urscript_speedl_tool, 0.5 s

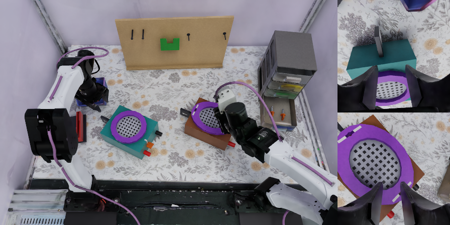R 189 809 444, -18 54 82, 91 -23 35, 27. L -279 836 518, -9 99 14, 52 -8 85, 41. Camera 972, -1 87 50, 100 2 0

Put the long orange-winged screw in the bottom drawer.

speedl(in_tool([0.010, -0.278, -0.053, 0.24, 0.21, -0.42]), a=5) # right
rq_move(175) # right
speedl(in_tool([0.001, -0.002, 0.027, 0.03, 0.00, 0.00]), a=5) # left
rq_move(139) # left
